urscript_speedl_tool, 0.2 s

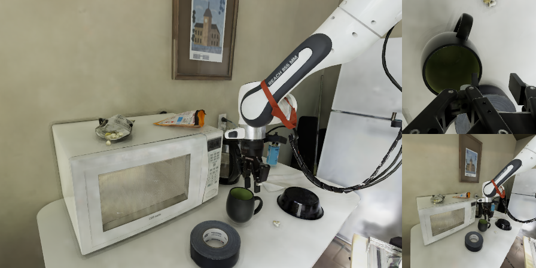R 193 374 633, 8 98 -17, 47 -19 -86, 43. Camera 534, 1 29 96, 100 -5 0

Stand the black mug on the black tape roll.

speedl(in_tool([0.004, -0.003, 0.027, 0.00, 0.00, 0.00]), a=5)
rq_move(127)
